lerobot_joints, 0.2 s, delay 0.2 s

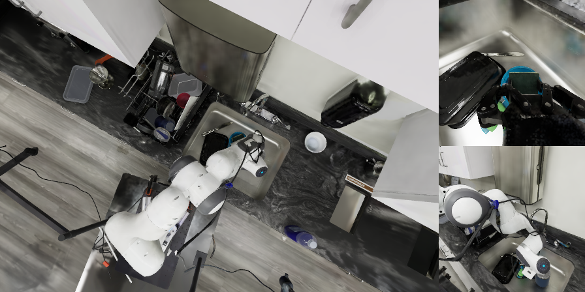R joints -28 60 -7 -96 83 135 33, 585 -258 47, 51 44 -74, 66 -75 1, 66. Camera 304 -224 1346, 16 5 -99, 31 -95 0
{"j1.pos": -27.8, "j2.pos": 59.7, "j3.pos": -7.0, "j4.pos": -96.5, "j5.pos": 83.0, "j6.pos": 134.7, "j7.pos": 33.2, "grip.pos": 75}

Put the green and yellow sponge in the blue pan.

{"j1.pos": -27.7, "j2.pos": 58.8, "j3.pos": -7.1, "j4.pos": -97.5, "j5.pos": 82.8, "j6.pos": 134.8, "j7.pos": 33.5, "grip.pos": 29}
